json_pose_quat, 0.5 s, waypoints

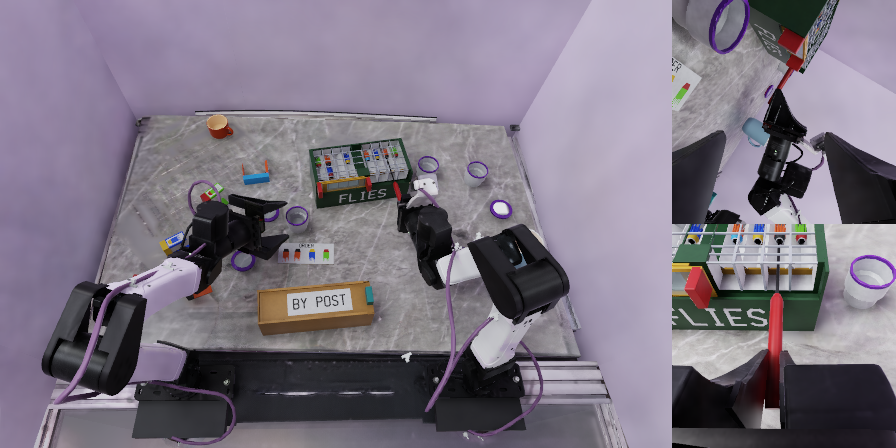R 408 -178 92, 96 18 -22, 18 -98 0, 12. L 326 116 146, 71 -55 -44, 52 -1 85, 82. Camera -164 16 965, 51 -3 -86, -1 -100 2
{"right": {"position": [0.408, -0.178, 0.092], "rotation": [0.058, -0.777, -0.071, -0.623], "gripper": 0.012}, "left": {"position": [0.326, 0.116, 0.146], "rotation": [0.507, 0.694, 0.489, 0.153], "gripper": 0.082}}

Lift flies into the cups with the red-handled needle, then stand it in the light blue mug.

{"right": {"position": [0.411, -0.178, 0.092], "rotation": [0.057, -0.776, -0.069, -0.625], "gripper": 0.000}, "left": {"rotation": [0.507, 0.693, 0.489, 0.153]}}
